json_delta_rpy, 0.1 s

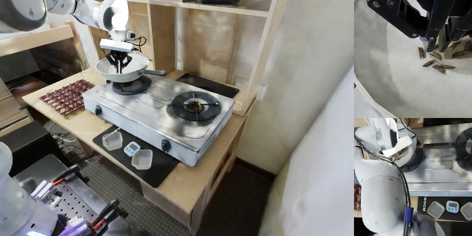R 644 307 191, -12 14 -98, 59 -79 -19, 13. Camera 101 -466 624, 61 44 -65, 58 -81 -1

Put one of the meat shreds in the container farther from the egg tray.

{"arm": {"position": {"x": -2.8, "y": 3.3, "z": -3.9}, "rotation": {"roll": 0.6, "pitch": 0.5, "yaw": 2.4}}}
